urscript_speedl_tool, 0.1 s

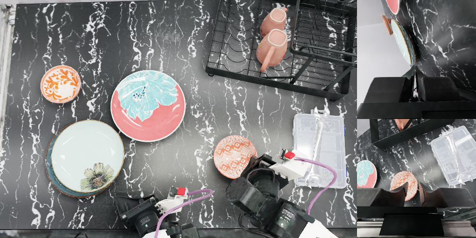R 208 913 124, 24 52 82, 88 24 -41, 35. L -149 968 33, -43 51 74, 27 86 -44, 2. Camera 1025, 0 97 25, 100 0 0

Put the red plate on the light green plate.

speedl(in_tool([0.000, 0.000, 0.000, 0.00, 0.00, 0.00]), a=5) # right
rq_move(159) # right
speedl(in_tool([0.030, -0.044, 0.007, 0.07, 0.15, 0.06]), a=5) # left
rq_move(154) # left
